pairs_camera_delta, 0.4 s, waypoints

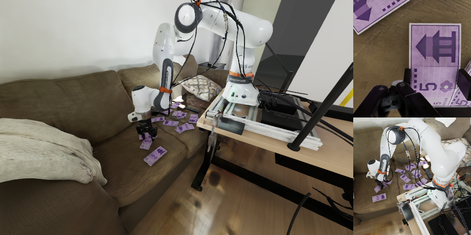R -185 143 796, 4 87 48, 96 11 -27, 62. Camera 779, 0 -83 -56

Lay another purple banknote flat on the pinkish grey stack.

position x=+56 y=+55 z=-71 rotation rx=+5.4 ry=+19.1 rz=+13.8 grip=-40
